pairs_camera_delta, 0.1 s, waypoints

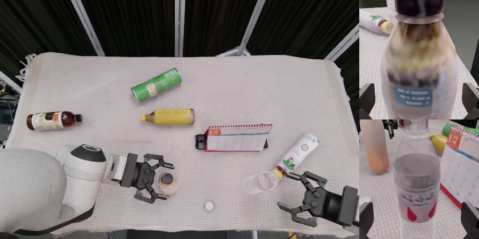R 312 209 681, -84 -24 49, 43 -84 34, 85. L -32 199 728, 91 29 28, -18 92 -36, 85. Camera 867, 1 -36 -93

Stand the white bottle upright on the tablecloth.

R: position x=+0 y=+0 z=+0 rotation rx=+0.2 ry=+0.1 rz=-0.2 grip=+1 | L: position x=-55 y=-24 z=-34 rotation rx=+0.3 ry=-0.9 rz=+0.4 grip=-1
